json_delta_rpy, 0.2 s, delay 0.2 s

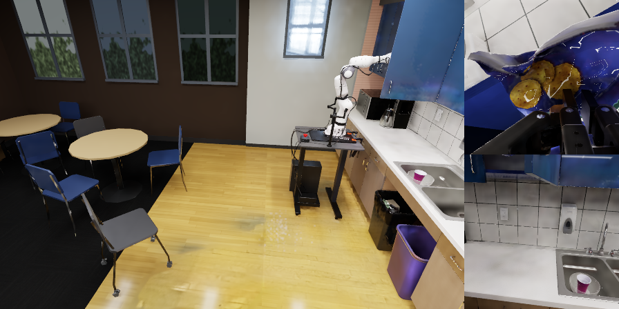R 572 -114 749, 70 -11 -71, 42 86 29, 10. Camera -818 -2785 1165, -12 88 -45, 99 13 0

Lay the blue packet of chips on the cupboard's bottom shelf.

{"arm": {"position": {"x": 44.6, "y": -6.7, "z": -8.5}, "rotation": {"roll": -0.1, "pitch": -0.1, "yaw": -0.1}, "grip": 0.00}}
